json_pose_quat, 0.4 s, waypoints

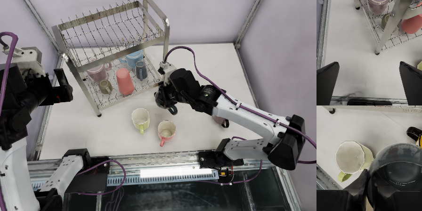R 221 -29 211, 52 62 -59, 57 -76 -30, 7. L 188 314 367, 85 4 -52, 4 -100 0, 90. Camera -155 -4 857, 47 -3 -88, -6 -100 0
{"right": {"position": [0.221, -0.029, 0.211], "rotation": [0.267, -0.865, -0.216, -0.367], "gripper": 0.007}, "left": {"position": [0.188, 0.314, 0.367], "rotation": [0.012, -0.872, -0.017, -0.489], "gripper": 0.090}}

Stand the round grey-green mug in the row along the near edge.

{"right": {"position": [0.210, -0.144, 0.135], "rotation": [0.190, -0.927, -0.124, -0.298], "gripper": 0.000}, "left": {"rotation": [0.012, -0.873, -0.015, -0.487], "gripper": 0.091}}
